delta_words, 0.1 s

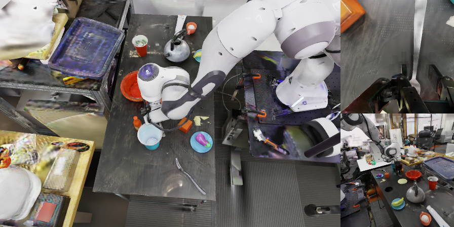R -67 917 446, 3 100 3, -96 3 -29, 35. Camera 943, -1 90 45, 100 1 0

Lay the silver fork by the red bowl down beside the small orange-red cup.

R right 2 down 10 near 3 tipnear 2 cw 1 tipleft 1 close 1
